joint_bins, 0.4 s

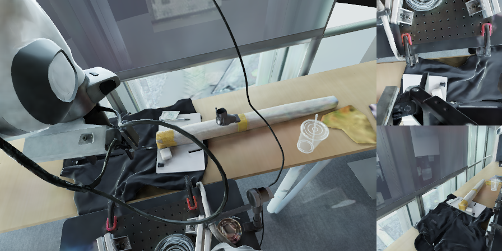R joints 1 -35 4 -156 1 116 8, 322 26 398, -10 -2 -99, 9 100 -3, 88. Camera 44 -160 829, 61 0 -79, -16 -98 -12

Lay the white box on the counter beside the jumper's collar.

125 157 124 130 124 159 119 186
